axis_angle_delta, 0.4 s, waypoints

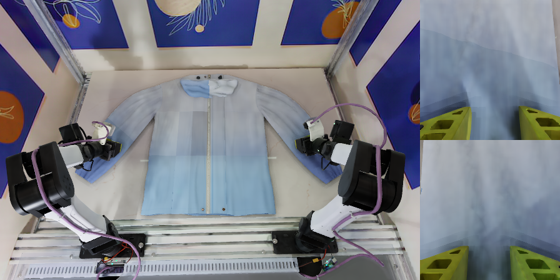R 368 -374 23, 67 23 -70, 33 -94 0, 29. L 372 368 22, 64 -29 -71, -40 -91 0, 35. Camera -116 -7 857, 51 0 -86, -2 -100 -1

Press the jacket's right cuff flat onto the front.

right position: -0.4 0.0 -0.3; rotation: 0.14 0.98 0.15 1.0; gripper: 0.0
left position: 0.0 0.0 0.0; rotation: 0.93 -0.36 0.09 0.2; gripper: 0.0
